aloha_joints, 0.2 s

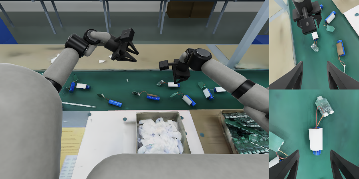R joints -31 33 -33 -103 -44 38 -82, 596 -156 68, 21 8 -97, 98 -5 21, 48. L joints -26 34 -12 -103 3 -3 -81, 571 58 216, 6 -82 -57, -88 23 -43, 36. Torso joints 560. Base. Camera 63 60 529, 70 0 -71, 0 -100 0
[-0.453, 0.589, -0.205, -1.805, 0.044, -0.048, -1.421, 0.40, -0.535, 0.580, -0.570, -1.803, -0.761, 0.666, -1.439, 0.54, 0.560, 0.000, 0.000, 0.000]

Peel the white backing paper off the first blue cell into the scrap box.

[-0.479, 0.579, -0.207, -1.767, 0.050, -0.037, -1.428, 0.40, -0.575, 0.577, -0.621, -1.769, -0.733, 0.693, -1.430, 0.56, 0.560, 0.000, 0.000, -0.001]
